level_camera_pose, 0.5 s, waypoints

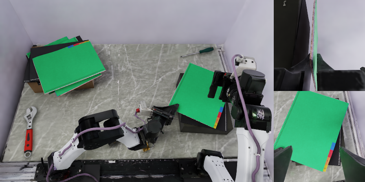R 340 659 422, 11 53 84, 99 1 -14, 87. L 193 843 441, 46 1 89, 0 -100 1, 9. Camera 971, 2 85 52, 100 -2 0
R585665355511553584599501486087 L548711360546501589500400501009

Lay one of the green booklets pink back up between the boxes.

R580666359493562578598519494081 L531703363543499590488401505000
